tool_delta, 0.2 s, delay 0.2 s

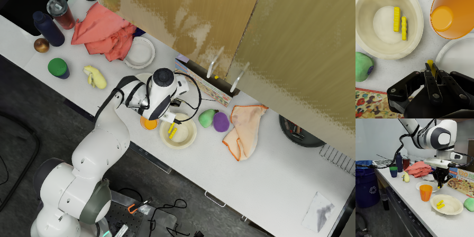R -49 1392 356, 0 100 1, -92 -1 40, 10. Camera 1460, 0 98 20, 100 0 0

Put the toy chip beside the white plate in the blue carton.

R507498462501502501490
